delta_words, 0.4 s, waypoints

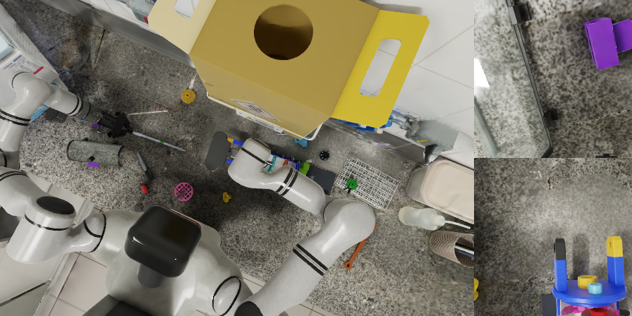R 42 844 96, 4 99 12, 33 -13 94, 14. L -372 898 194, 35 93 -12, 34 0 94, 6. Camera 933, 0 99 11, 100 0 0

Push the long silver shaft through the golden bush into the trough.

R left 3 down 22 tipaway 0 close 14 L right 34 up 32 away 1 tipaway 2 tipright 1 close 6
